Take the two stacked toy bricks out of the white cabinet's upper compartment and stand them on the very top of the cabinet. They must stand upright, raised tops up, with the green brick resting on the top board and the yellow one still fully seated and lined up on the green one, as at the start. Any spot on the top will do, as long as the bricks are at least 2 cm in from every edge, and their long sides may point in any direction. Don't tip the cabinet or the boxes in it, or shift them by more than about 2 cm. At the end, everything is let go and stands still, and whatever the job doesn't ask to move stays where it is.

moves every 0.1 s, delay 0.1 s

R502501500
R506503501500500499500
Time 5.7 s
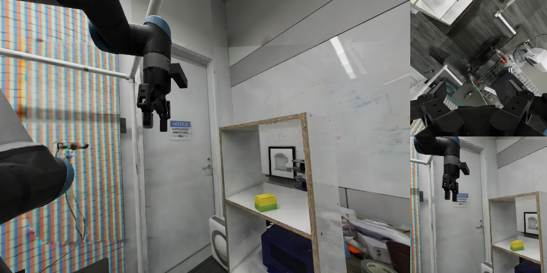C497 R465489341495600498490497401085

R513506503500499498500
R521510505501498496500
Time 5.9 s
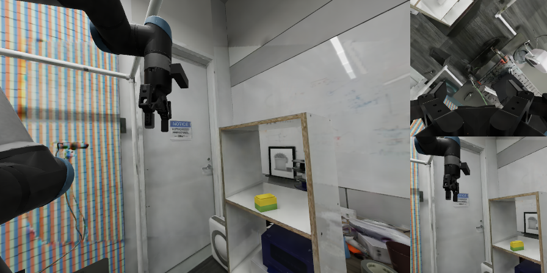C497 R467489342496600498490498401085

R527515506501498496500
R532519507501497495500
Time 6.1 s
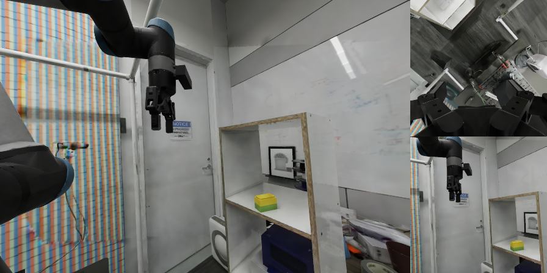C497 R472491343500600499492499400085

R536522508501497494500
R540524510501496492500
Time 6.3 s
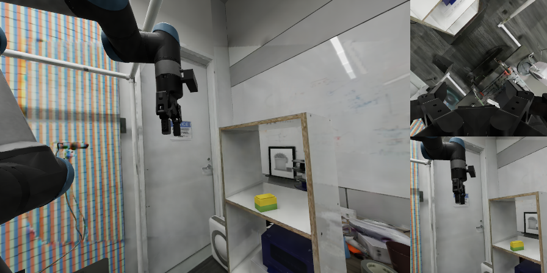C497 R479495344503600500493500400085

R542527510501496492500
R544530511501496492500
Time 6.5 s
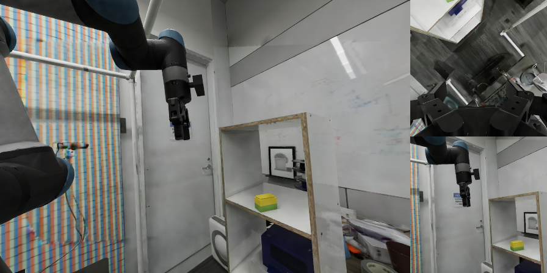C497 R488499346509600501496501400085

R544532511502496491500
R543533511502496490500
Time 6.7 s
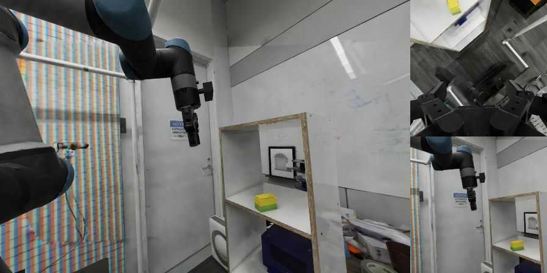C497 R496504349515599502498502400085

R542534511501495490500
R540535510501495490500
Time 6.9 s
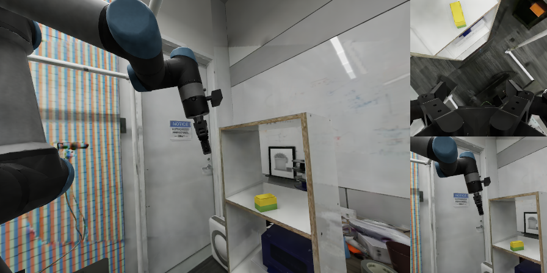C497 R504510351522597504501504400085

R537535510501495490500
R534535509501495489500
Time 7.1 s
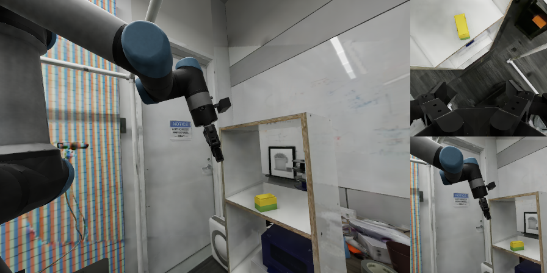C497 R512516353529595505505504400085

R531535509500495489500
R527534508500496489500
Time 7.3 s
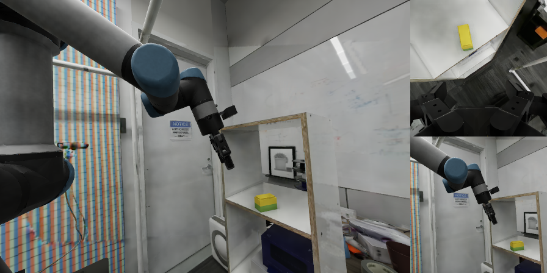C497 R519521354536593507508504400085

R523532508500496490500
R519530507500496490500
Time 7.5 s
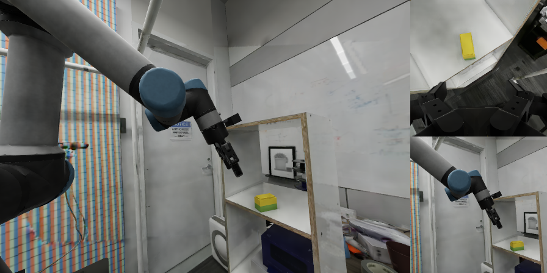C497 R524527356543590508510504401085

R515529506500495490500
R511527505500496491500
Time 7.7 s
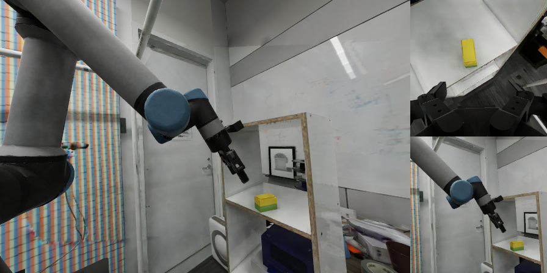C497 R527531357549587509514503401085

R509524504500496492500
R506521503500497492500
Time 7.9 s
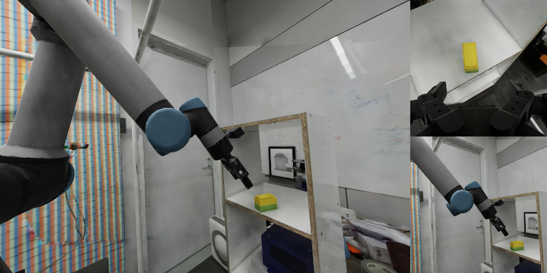C497 R529535358554584511516502401085

R504519502500497493500
R501517501500498494500
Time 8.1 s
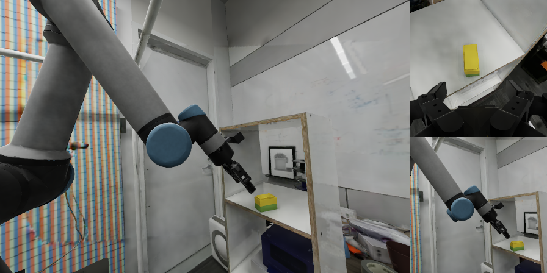C497 R531538358558580512518502402085

R500514501499498495500
R499511501499499496500
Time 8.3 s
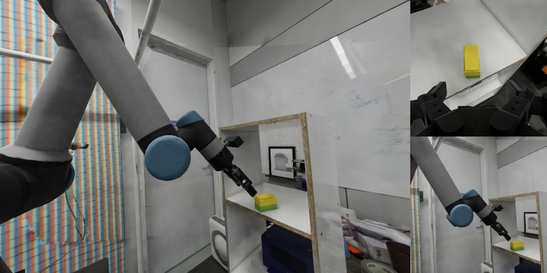C497 R531541359561578513519501402085

R499509501500499497500
R498507500
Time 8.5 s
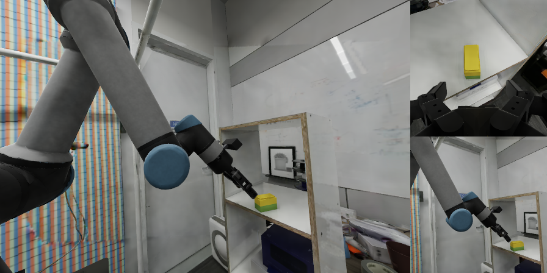C497 R532542359563577513520500402085

R497505500
R497503499
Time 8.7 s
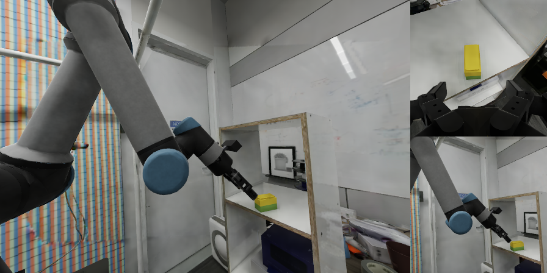C497 R532542359564576513520500402085

R498503499
R498503499
R498503500
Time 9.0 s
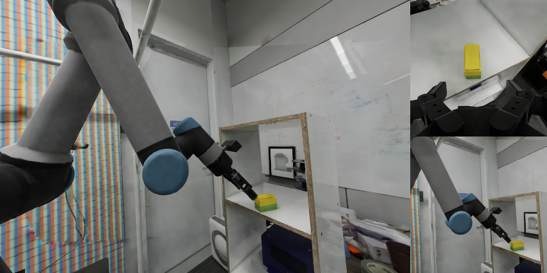C497 R531542359563576513520500402085

R498502500
hold
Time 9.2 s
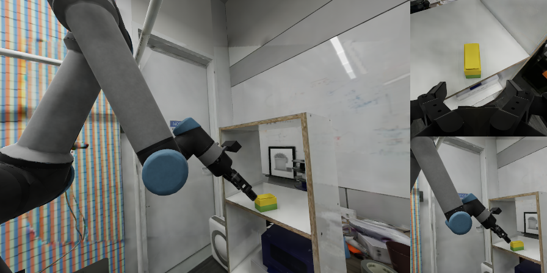C497 R531543359563576513520500402085

hold
hold
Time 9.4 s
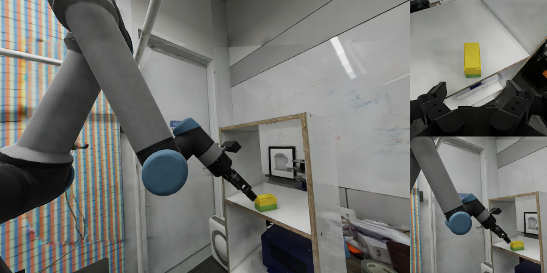C497 R531543359563576513520500402085

hold
R505503501499499500473
R510506503499499500473
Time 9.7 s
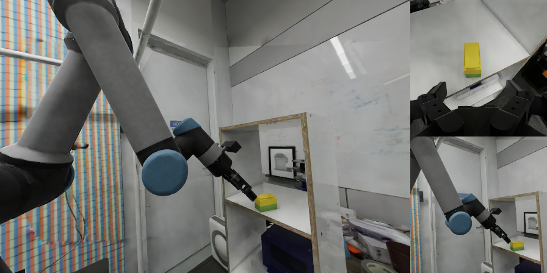C497 R531543359563577513520500402085

R513509505500499500473
R513509505500499500488
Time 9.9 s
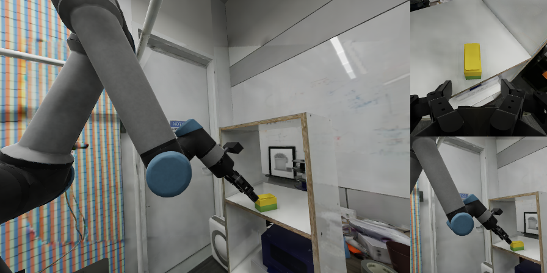C497 R533545360563577513521500402058

R514508505
R514507505
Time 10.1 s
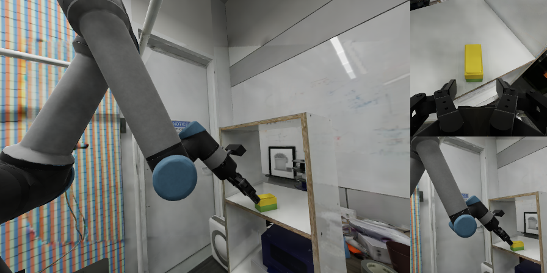C497 R536547361563577514522500402058

R513506505
R511506504
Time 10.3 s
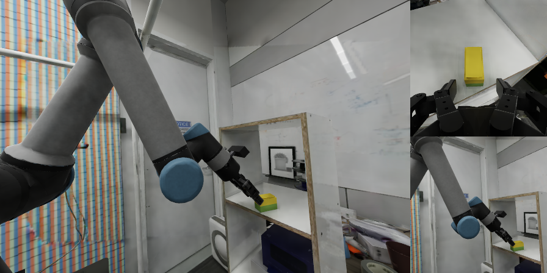C497 R538548361562577514522500402058

R511505504
R510505504501499500500
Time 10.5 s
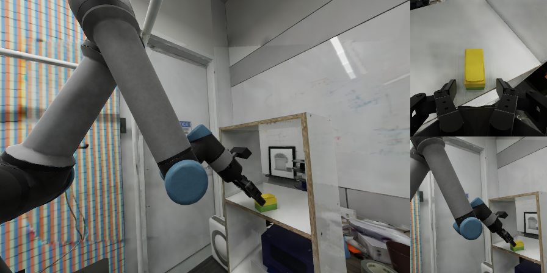C497 R540549362562577514522500402058

R509504504
R508504503
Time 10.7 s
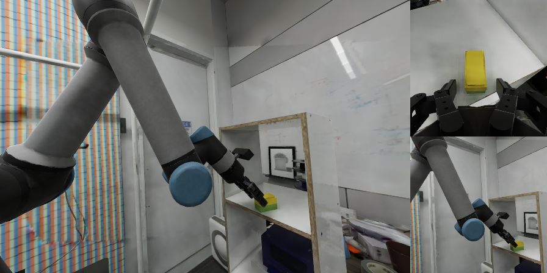C497 R541550363562577515523500403058

R507503502
R507502502
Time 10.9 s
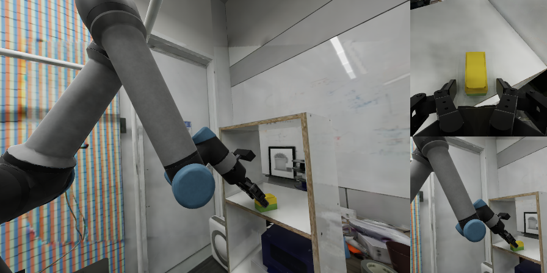C497 R542551363562577515523500403058

R506502502
R506502502
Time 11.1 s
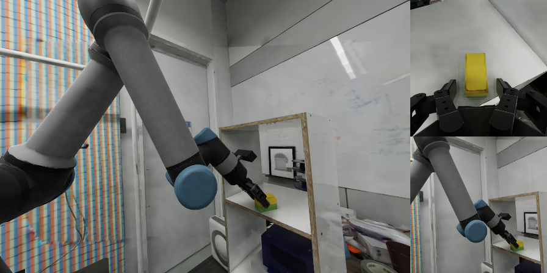C497 R543551363562577515523500403058

R505502502
R505501501
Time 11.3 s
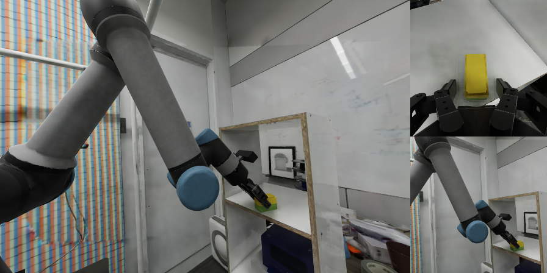C497 R544552363562577515523500403058

R505501501
R505501501
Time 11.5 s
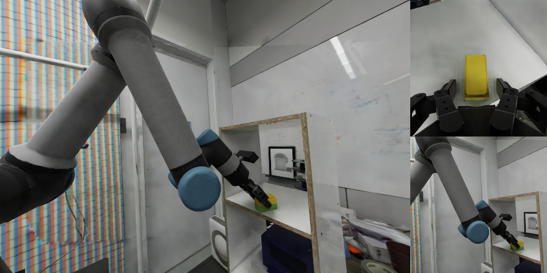C497 R545552363562577515523500403058

R505501502
R504501501
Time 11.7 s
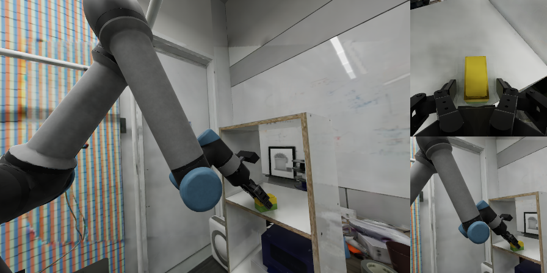C497 R545553364562577515523500403058

R504501501
R503501501
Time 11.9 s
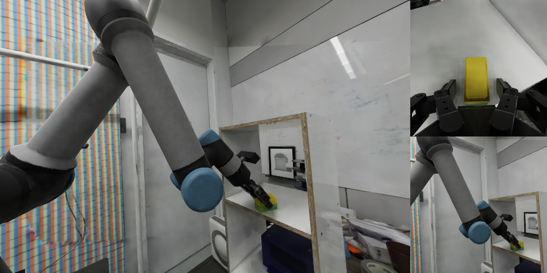C497 R546553364562577515523500403058

R504501501
R504501501
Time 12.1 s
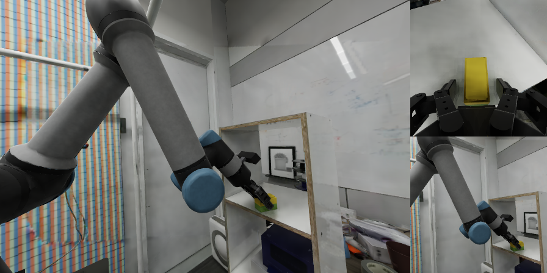C497 R546553364562577515523500403058

R504501501
R504500501
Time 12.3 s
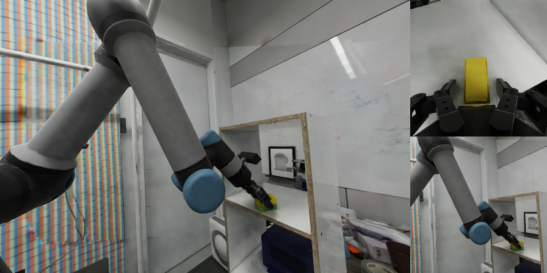C497 R546554364562577515523500403058

R503500501
R504500501
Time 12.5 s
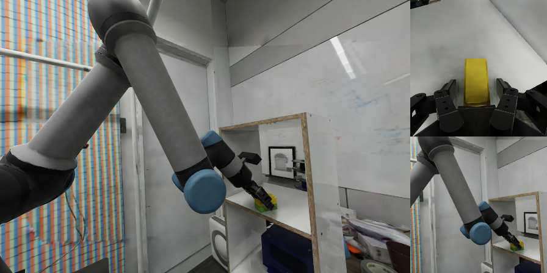C497 R547554364562577515523500403058

R504501501
R503501501
